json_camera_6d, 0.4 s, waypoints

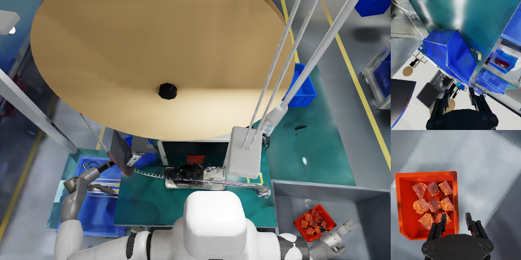R 698 557 1321, 37 25 89, 49 76 -42, 40. L -396 144 1257, 50 -39 77, -77 21 60, 40. Camera 1550, -1 -47 -88
{"right": {"position": [0.698, 0.557, 1.321], "rotation": [0.787, -0.597, -0.155, 0.495, 0.761, -0.420], "gripper": 0.040}, "left": {"position": [-0.396, 0.144, 1.257], "rotation": [0.402, 0.894, 0.197, -0.769, 0.214, 0.602], "gripper": 0.040}}

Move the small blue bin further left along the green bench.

{"right": {"position": [0.699, 0.558, 1.322], "rotation": [0.786, -0.599, -0.154, 0.497, 0.759, -0.420], "gripper": 0.040}, "left": {"position": [-0.385, 0.132, 1.263], "rotation": [0.015, 0.940, 0.340, -0.802, -0.192, 0.566], "gripper": 0.040}}
